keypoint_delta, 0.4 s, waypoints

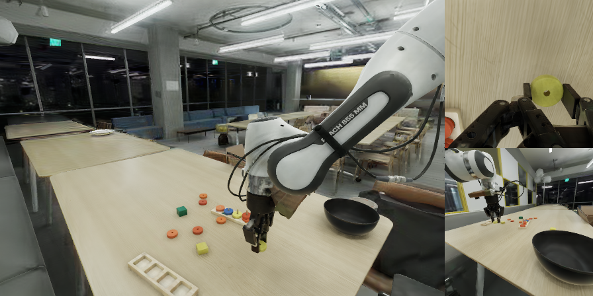R 98 405 508, 2 100 2, -60 3 -80, 37. Camera 471, 0 25 97, 100 1 0

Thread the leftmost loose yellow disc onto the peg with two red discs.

R489449625474501466518498524
